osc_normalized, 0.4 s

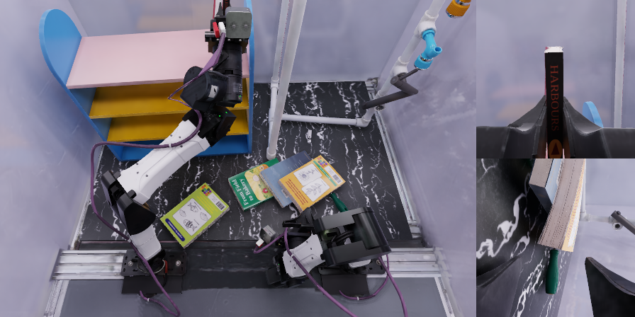R 131 -169 54, 97 1 -25, 25 -15 96, 68. L 386 52 606, 82 0 57, 7 -99 -11, 14. Camera -181 18 963, 51 2 -86, 0 -100 -3

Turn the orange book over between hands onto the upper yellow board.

[0.119, 0.000, -0.008, 0.003, 0.007, 0.008, -0.38, 0.201, -0.067, -0.074, 0.001, 0.021, 0.006, 1.00]
